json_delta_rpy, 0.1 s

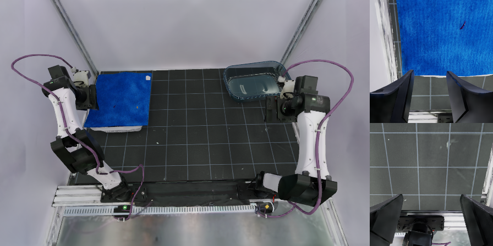R 239 -353 240, 49 0 -87, 0 -100 1, 86. L 339 441 213, 49 -2 -87, 1 -100 3, 49. Camera -179 24 954, 50 0 -87, -2 -100 -1

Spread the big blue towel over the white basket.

{"left": {"position": {"x": -12.8, "y": -7.0, "z": 2.9}, "grip": 0.58}}
